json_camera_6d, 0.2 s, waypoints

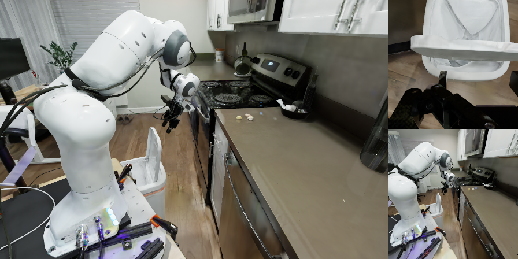R -169 -1 1103, -51 84 20, -43 -45 78, 78. Camera 458, 0 -88 -47
{"arm": {"position": [-0.169, -0.001, 1.103], "rotation": [-0.744, -0.308, -0.593, -0.435, -0.450, 0.780], "gripper": 0.078}}

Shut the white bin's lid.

{"arm": {"position": [-0.171, 0.031, 1.133], "rotation": [-0.748, -0.343, -0.568, -0.412, -0.431, 0.803], "gripper": 0.078}}
